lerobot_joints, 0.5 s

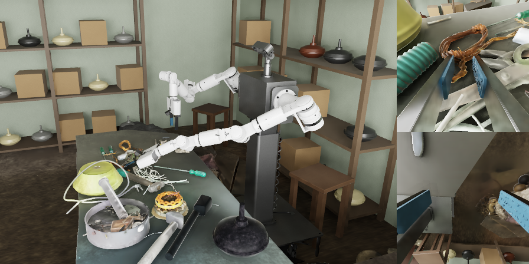R joints -37 53 70 -99 59 132 29, 412 -414 48, 1 3 -100, 3 -100 -3, 94. L joints -146 -114 138 -15 6 14 -38, 790 33 20, 78 -41 -48, -47 -88 0, 24. Camera 1035 1737 821, -32 -88 -34, -94 34 0
{"right_j1.pos": -37.1, "right_j2.pos": 53.2, "right_j3.pos": 69.9, "right_j4.pos": -98.7, "right_j5.pos": 59.1, "right_j6.pos": 132.1, "right_j7.pos": 29.2, "right_grip.pos": 100, "left_j1.pos": -146.2, "left_j2.pos": -113.9, "left_j3.pos": 137.6, "left_j4.pos": -14.8, "left_j5.pos": 5.5, "left_j6.pos": 13.7, "left_j7.pos": -38.1, "left_grip.pos": 26}

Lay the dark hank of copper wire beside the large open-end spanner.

{"right_j1.pos": -37.1, "right_j2.pos": 53.2, "right_j3.pos": 69.9, "right_j4.pos": -98.7, "right_j5.pos": 59.1, "right_j6.pos": 132.1, "right_j7.pos": 29.2, "right_grip.pos": 100, "left_j1.pos": -146.4, "left_j2.pos": -114.7, "left_j3.pos": 138.2, "left_j4.pos": -11.5, "left_j5.pos": 11.9, "left_j6.pos": 11.2, "left_j7.pos": -45.0, "left_grip.pos": 20}
